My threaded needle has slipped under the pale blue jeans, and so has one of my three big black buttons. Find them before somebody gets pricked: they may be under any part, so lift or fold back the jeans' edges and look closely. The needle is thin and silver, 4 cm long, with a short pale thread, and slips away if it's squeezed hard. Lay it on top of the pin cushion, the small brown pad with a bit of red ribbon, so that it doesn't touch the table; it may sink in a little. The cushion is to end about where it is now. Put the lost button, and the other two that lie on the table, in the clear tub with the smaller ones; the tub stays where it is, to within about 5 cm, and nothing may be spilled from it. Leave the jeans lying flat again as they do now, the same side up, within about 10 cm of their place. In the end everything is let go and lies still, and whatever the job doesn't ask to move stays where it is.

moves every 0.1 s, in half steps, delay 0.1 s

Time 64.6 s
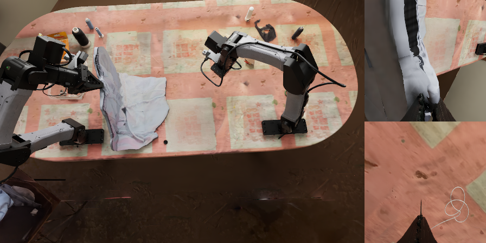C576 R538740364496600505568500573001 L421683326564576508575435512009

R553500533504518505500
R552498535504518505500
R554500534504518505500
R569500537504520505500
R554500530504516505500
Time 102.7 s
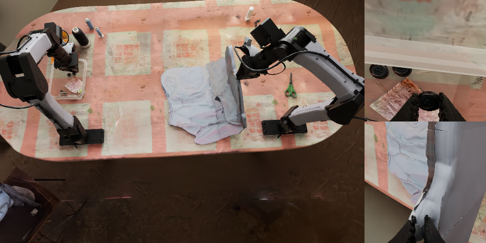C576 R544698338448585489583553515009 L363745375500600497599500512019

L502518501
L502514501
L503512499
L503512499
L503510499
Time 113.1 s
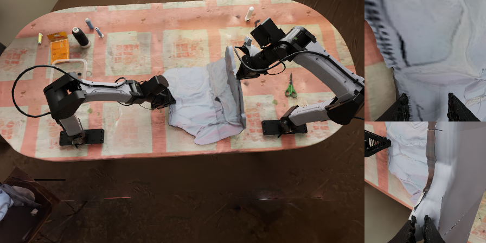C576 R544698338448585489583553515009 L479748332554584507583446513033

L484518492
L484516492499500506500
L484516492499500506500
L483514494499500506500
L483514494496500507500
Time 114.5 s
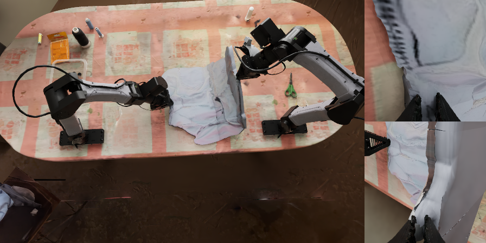C576 R544698338448585489583553515009 L478750332554584507583446513007

L491506495
L493504496
L495502497
hold
hold
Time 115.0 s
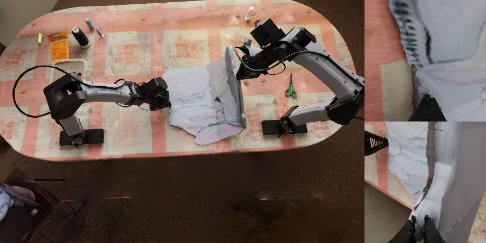C576 R544698338448585489583553515009 L477751331552585507584447513000

hold
hold
hold
L496488500500500500533
L491476500500500500533
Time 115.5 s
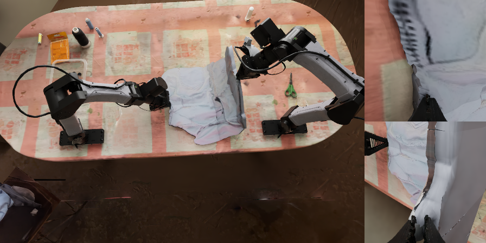C576 R544698338448585489583553515009 L478750331554584507583446513010

L485484499499500502522
L477506497499500506500
L491498504
L504494509503500495500
L512494511504500493500
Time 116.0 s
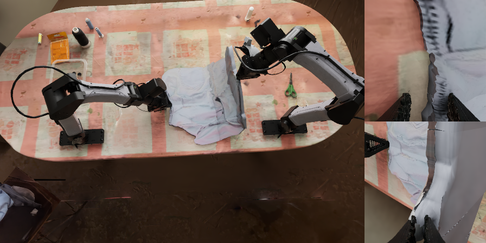C576 R544698338448585489583553515009 L475752329549587505586451514032

L517494511504500493500
L521494511504500493500
L520494513504500493500
L520494513504500493500
L520494513504500493500
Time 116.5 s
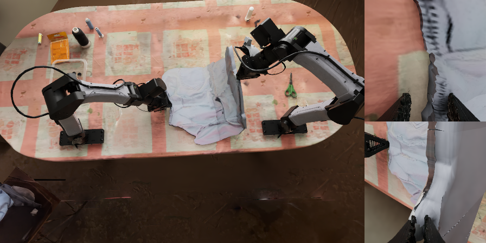C576 R544698338448585489583553515009 L475752329549587505586451514032

L520494514504500493500
L520494513504500493500
L519494512504500493500
L513494509503500495500
L510494507
L506496505
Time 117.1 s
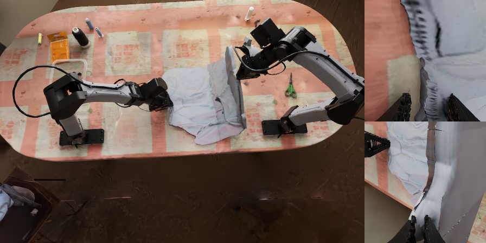C576 R544698338448585489583553515009 L476751330551586505585449514032

L507494504
L505496503
L504496502
L504496502
L502496501
L502496501
L502496501
L502496501
L502496501
L502496501
L502496501
L502496501
L502496501501500498468
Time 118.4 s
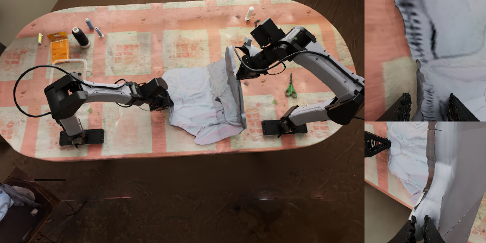C576 R544698338448585489583553515009 L477751330551586506585448513032

L502496501503500499468
L500498500501500498487
L499498502500500500492
L499498502500500500492
L500498500500500500492
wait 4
R506504496 L473486491
R513508491 L447472484
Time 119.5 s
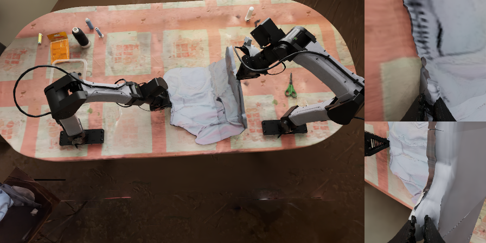C576 R544698338448585489583553515009 L477751330552585506584448513009

R519512485 L424462477
R517528480 L406468472
R514540478 L397484472
R509550478 L392500474497498505492
R496558478 L391506476496498507492
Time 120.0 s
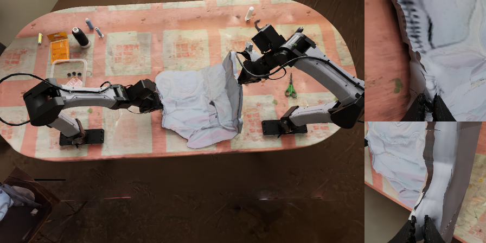C576 R547704335449585489584553515009 L466745326554584507583445511009

R483566476 L394506475497498505492
R479568476 L397506477497498505492
R474572476 L400512476497498505492
R472572477 L404516478497496505492
R470572476 L406518477496496507492
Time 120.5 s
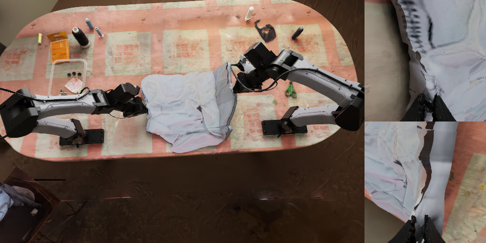C576 R543720331449586490584552516009 L447744321555583506582444511009

R475576478 L414522479496496507492
R479582480 L423524483498496508492
R483586485 L431524485498496508492
R486562488 L449520490496496507492
R485558490 L465514493
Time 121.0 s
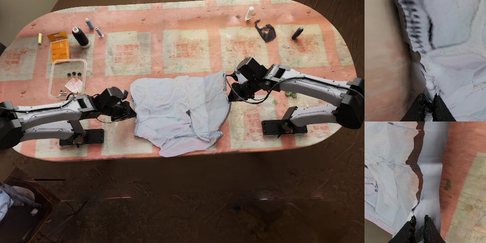C576 R542733328449586491584552514009 L435747317553585506584447511009

R485550490500494504492 L477510497
R488552489499494506492 L481508497
R485544490499494506492 L487506498
R483528489501494507492 L491502500
R482522491501492507492 L491502500
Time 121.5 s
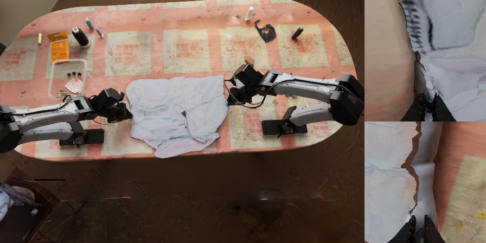C576 R542743328450586491586550513009 L431749317550586505585449513009

R482518491500492509492 L494502499
R482520491500492509492 L494502499
R483520489500492509492 L494504499
R483518489500492509492 L494502499
R483516489498492508492 L494502499
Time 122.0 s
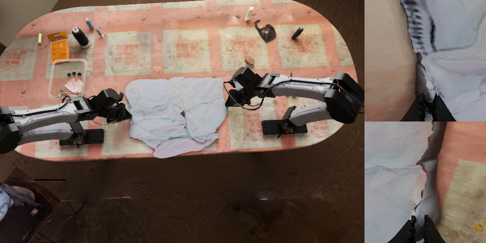C576 R542747328450586492585550513009 L430749317550586505585449513009

R483512489498492508492 L496502498
R484506487498492508492 L496502498
R484502487498492508492
R486500488498492508492 L496502498
R486500488499492506492
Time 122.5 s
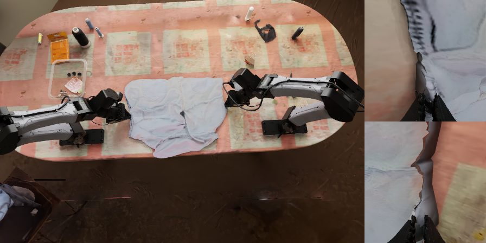C576 R542749328450586492585551513009 L430749316551586506585449513009

R488502487497492505492
R490502488497494505492
R493502487498494504492 L505498503
R495500488498494504492 L505496503
R494498490496494503492 L505496503
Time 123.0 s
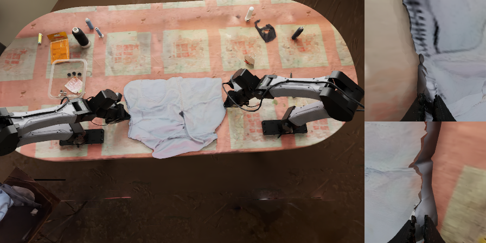C576 R541750328449585492584552514009 L429750316551586506585449514009

R496498491496494503492 L507494504
R496498491496494503492 L507494504
R497496492498494504492 L507494504
R497496492 L507494504
R496496494 L507494504
R496496494 L507494504
R496496494 L507494504
R498496495 L507494504
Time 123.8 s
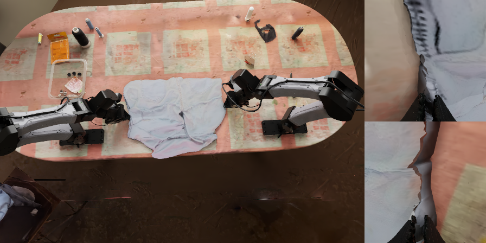C576 R541750327449585491584552514009 L428750316551586506585449514009

R497496496 L507494504
R497496496 L507494504
R497496496 L507494504
R497496496 L507494504
R496496498 L507494504
R496496498 L507494504
R496496498 L507494504
R498496499 L507494504
R498496499 L507494504
R497496501502500501522 L507494504502500496522
R497496501502500501522 L507494504502500496522
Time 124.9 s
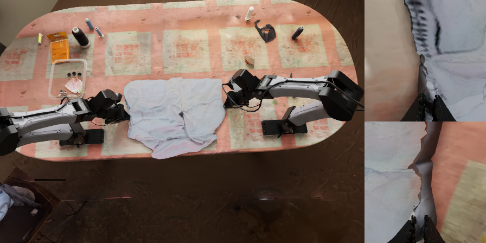C576 R540750325448584488583554517013 L429750316551586506585448513013

R497498505500504500516 L504496502501500498517
R513508531505520489500 L481514488495500511500
R519512539507524486500 L474520485491500513500
R519512537507524486500 L472520484491500513500
R525478535509522487500 L466488483491500513500
